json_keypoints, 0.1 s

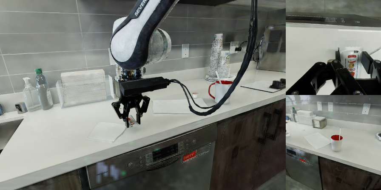R 519 247 48, 2 0 -100, -5 100 0, 41. Camera 42 398 314, 88 -36 -31, -40 -92 -5
{"arm": {"points": [516.4, 247.0, 167.8, 520.9, 216.0, 48.0, 517.6, 277.0, 47.7]}}

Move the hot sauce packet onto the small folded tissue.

{"arm": {"points": [523.9, 259.7, 180.5, 527.0, 249.8, 60.5, 520.0, 269.9, 60.5]}}
